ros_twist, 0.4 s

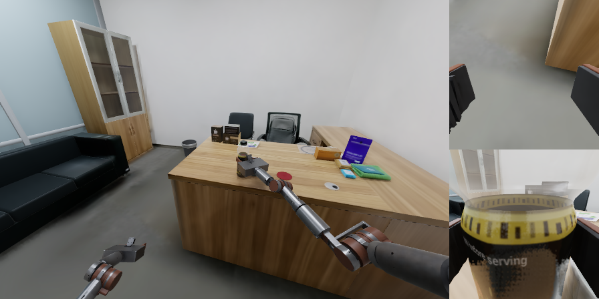R 953 -115 122, 92 39 0, 39 -92 0, 72. L 666 466 -247, 75 2 -67, 0 -100 -4, 72. Base. Camera 139 2 550, 91 0 -41, 0 -100 0

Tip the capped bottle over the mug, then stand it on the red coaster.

right_twist: {linear: {x: 0.010, y: 0.005, z: 0.001}, angular: {x: -0.01, y: 0.00, z: 0.00}}
right_gripper: {position: 0.072}
left_twist: {linear: {x: 0.000, y: 0.000, z: 0.000}, angular: {x: 0.00, y: 0.00, z: 0.00}}
left_gripper: {position: 0.072}
cmd_vel: {linear: {x: 0.000, y: 0.000}, angular: {z: 0.000}}
